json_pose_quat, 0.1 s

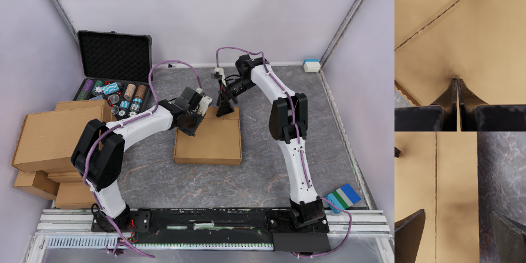R 439 -48 77, -19 82 -54, 92 -4 -39, 83. L 329 55 78, 38 -29 -88, -59 -81 2, 0. Camera -110 12 852, 49 3 -87, 1 -100 -3
{"right": {"position": [0.439, -0.048, 0.077], "rotation": [0.436, -0.695, -0.536, -0.198], "gripper": 0.083}, "left": {"position": [0.329, 0.055, 0.078], "rotation": [0.083, 0.922, -0.297, 0.234], "gripper": 0.000}}

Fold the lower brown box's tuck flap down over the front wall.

{"right": {"position": [0.432, -0.044, 0.067], "rotation": [0.454, -0.696, -0.526, -0.181], "gripper": 0.084}, "left": {"position": [0.325, 0.056, 0.067], "rotation": [0.076, 0.923, -0.298, 0.234]}}
